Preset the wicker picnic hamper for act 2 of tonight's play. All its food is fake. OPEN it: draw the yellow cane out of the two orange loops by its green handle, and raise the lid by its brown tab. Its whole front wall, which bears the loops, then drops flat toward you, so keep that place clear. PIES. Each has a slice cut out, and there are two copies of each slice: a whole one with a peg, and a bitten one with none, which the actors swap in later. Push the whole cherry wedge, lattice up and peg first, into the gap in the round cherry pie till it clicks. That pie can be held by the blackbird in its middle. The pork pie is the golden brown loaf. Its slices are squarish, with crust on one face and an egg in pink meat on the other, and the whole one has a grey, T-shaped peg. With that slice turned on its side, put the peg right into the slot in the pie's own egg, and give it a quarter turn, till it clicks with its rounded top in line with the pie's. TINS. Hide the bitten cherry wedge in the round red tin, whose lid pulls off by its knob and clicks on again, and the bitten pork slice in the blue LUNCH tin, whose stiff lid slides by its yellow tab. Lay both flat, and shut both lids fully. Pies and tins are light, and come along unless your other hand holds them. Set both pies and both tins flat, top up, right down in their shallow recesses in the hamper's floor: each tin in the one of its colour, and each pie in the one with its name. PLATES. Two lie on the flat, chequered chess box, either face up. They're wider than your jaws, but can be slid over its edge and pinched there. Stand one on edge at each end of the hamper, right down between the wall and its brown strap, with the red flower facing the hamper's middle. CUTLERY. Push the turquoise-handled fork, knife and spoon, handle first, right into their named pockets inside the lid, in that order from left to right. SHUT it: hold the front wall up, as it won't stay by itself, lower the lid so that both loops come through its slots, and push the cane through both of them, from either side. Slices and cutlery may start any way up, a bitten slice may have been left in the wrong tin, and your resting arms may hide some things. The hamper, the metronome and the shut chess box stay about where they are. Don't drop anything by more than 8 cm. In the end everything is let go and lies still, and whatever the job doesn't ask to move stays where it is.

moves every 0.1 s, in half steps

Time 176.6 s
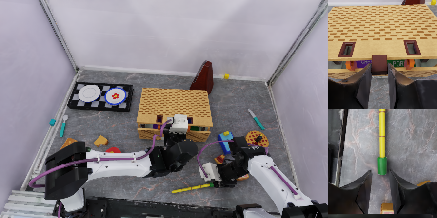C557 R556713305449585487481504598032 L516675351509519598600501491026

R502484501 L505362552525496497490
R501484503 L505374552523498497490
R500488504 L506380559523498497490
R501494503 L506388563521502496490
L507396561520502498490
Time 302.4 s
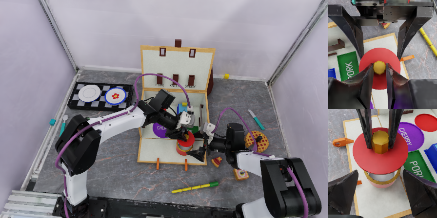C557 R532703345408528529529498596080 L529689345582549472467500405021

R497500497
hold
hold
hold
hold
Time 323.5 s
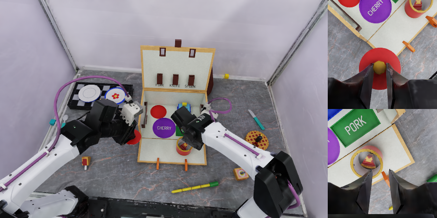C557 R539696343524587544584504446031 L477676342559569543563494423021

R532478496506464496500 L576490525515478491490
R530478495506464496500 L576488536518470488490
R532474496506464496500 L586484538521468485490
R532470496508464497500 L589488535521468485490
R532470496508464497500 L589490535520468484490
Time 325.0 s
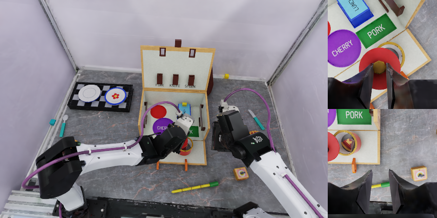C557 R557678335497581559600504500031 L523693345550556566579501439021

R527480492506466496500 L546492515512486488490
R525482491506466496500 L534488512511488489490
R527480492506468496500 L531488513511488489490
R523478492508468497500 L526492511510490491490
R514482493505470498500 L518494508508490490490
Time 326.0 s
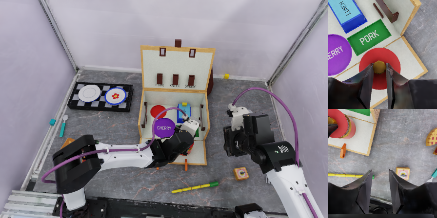C557 R565674330485580557597501524031 L530697347550552569581500441021

R498480514508492501500 L501508503505494498490
R499480517510494502500 L497508501503494497490
R499480517510494502500 L497504501503494497490
R499480517510496502500 L496504500503494499490
R499482517510496502500 L494504500504494500490
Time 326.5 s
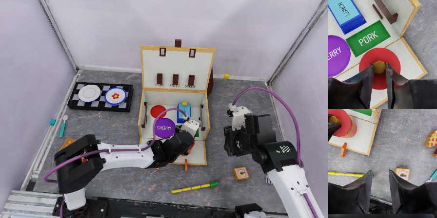C557 R565673331483580558596502527031 L530698347550551569581499442021

R498486514508498501500 L494504500504494500490
R497492512506498500500 L494504500502494501490
R499494508 L496502498
R500496506
R498498504
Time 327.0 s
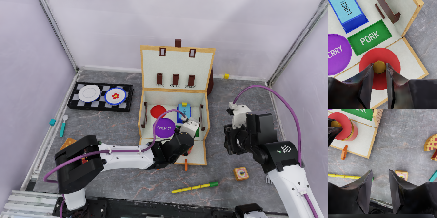C557 R565672332482578560596501528031 L530698347549550571583500444021

hold
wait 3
L503502499502502501490
L503504499
L503508499
L502508501
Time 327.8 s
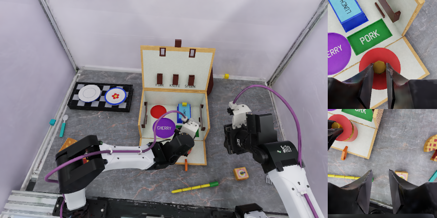C557 R565672332482578560596501528031 L530699347548551571583500444021

L499510502
L499514502
L497518501
L497520501
L497520501
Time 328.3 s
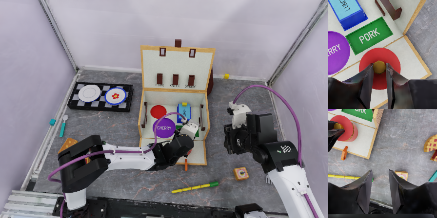C557 R565672332482578560596501528031 L530701347548550572583500444021

L500520500
L498524499
L496526498
L495526496
L492526494498502506490
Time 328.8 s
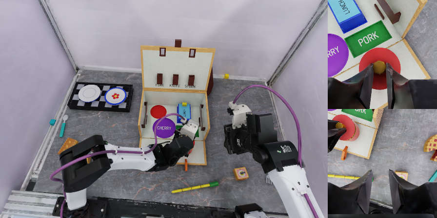C557 R565672332482578560596501528031 L531701348549547573583498445021

L492526494498504506490
L490526494497504507490
L490526494497504507490
L490526494497504507490
L492524494497504507490
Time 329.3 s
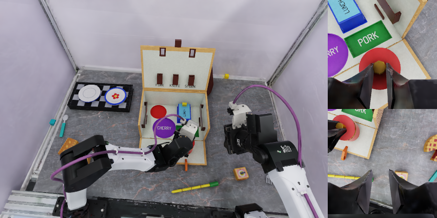C557 R565672332482578560596501528031 L531702347550547573583498445021

L492522494497502507490
L493512497497502507490
L493512497498502506490
L493512497498502506490
L493512497498502506490
L493512497498500506490
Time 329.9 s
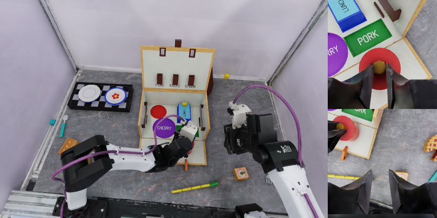C557 R565672332482578560596501528031 L530703347550547573583499444021

L493512497
L493512497
L493512497
L493512497
L493512497
L494510498
L494508498
L494508498
L494508498
L494508498
L496508498
L494508498
L496508498
L496508498
L494508498
L496508498
L498486499
L500466500500500500490
L501444503
L503424503504500495490
L507424505505500493490
L512426507506500490490
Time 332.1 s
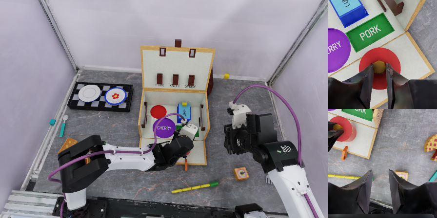C557 R565672332482578560596501528031 L528703346547553571583502444021

L520426510509500484490
L521428511510500482490
L522428514510500482490
L521428513510500482490
L522428514510500480490
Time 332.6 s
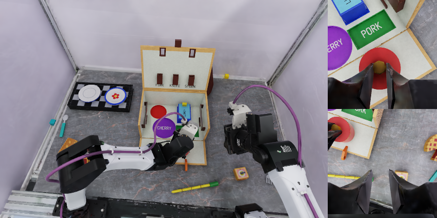C557 R565672332482578560596501528031 L527703345546555570582503443021

L527432513512500481490
L530432517513498479490
L534434518512498477490
L532438517512498477490
L526448515511498479490
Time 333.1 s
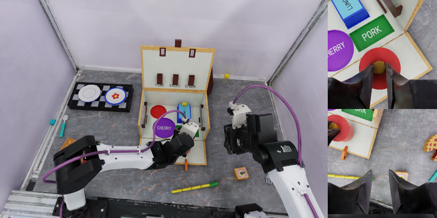C557 R565672332482578560596501528031 L528698346547553570582503443021

L521464511510498482490
L518478510505498487490
L512488507504498491490
L507494505502498494490
L503500503
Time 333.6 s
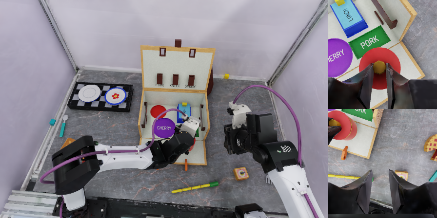C557 R565672332482578560596501528031 L531694347550547573582499443021

hold
L498506499
L499508497
L499508497
L499508497
L499508497
L499508497
L499508497
L481494520498490504490
L465482542498478504490
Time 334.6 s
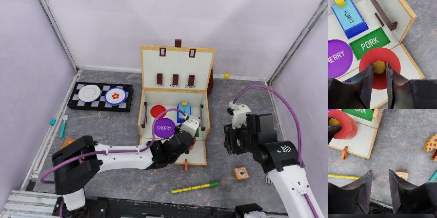C557 R565672332482578560596501528031 L531694347550546573583499444021

L458476550498474504490
L445470566498466504490
L432474571497462503490
L427474572496460505490
L426476575497458503490
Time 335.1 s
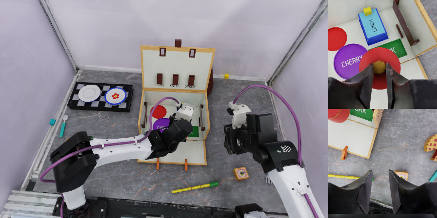C557 R565672332482578560596501528031 L523688359535547581592500461021

L427480576497456501490
L435488568497460501490
L433504572497460503490
L431522573496458505490
L435534568493462506490
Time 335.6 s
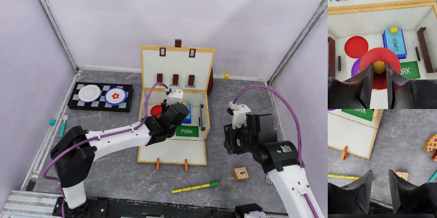C557 R565672332482578560596501528031 L514682373517544588598497483021

L432544569493460506490
L432544569493460506490
L440540562496464505490
L441546560496464505490
L443550554496466505490
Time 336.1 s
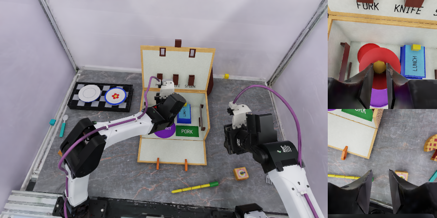C557 R565672332482578560596501528031 L507686385500545589600496501021

L451544545496472505490
L453546539496476505490
L457542530495480507490
L464538529496482505490
L469538524496484505490
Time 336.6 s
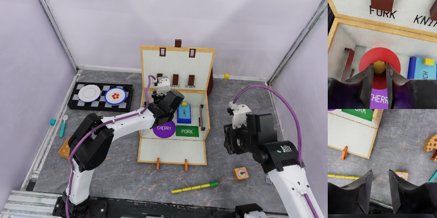C557 R565672332482578560596501528031 L502691392490546588599496513021

L472538516495486507490
L473538513495488507490
L474536511495490507490
L475536509495492507490
L475536509496492505490
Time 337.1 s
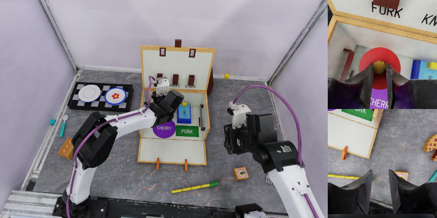C557 R565672332482578560596501528031 L501695394487547588599497516021

L477534508498492506490
L480530507498494506490
L480528507498494506490
L478526506498494506490
L479524504498494506490
